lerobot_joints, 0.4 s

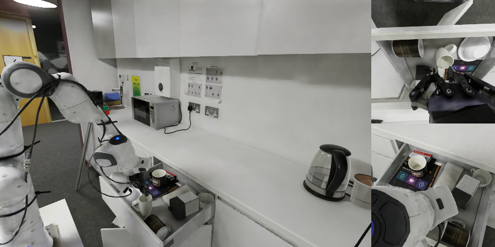R joints 4 5 -5 -155 50 177 -52, 458 -75 -39, 32 2 -95, -3 100 1, 40. Camera 83 -775 578, 65 70 -30, 74 -67 2
{"j1.pos": 3.6, "j2.pos": 4.6, "j3.pos": -5.1, "j4.pos": -154.7, "j5.pos": 50.5, "j6.pos": 177.2, "j7.pos": -52.5, "grip.pos": 46}

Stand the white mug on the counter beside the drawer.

{"j1.pos": -7.2, "j2.pos": 16.8, "j3.pos": 7.0, "j4.pos": -145.1, "j5.pos": 77.9, "j6.pos": 180.7, "j7.pos": -80.1, "grip.pos": 46}
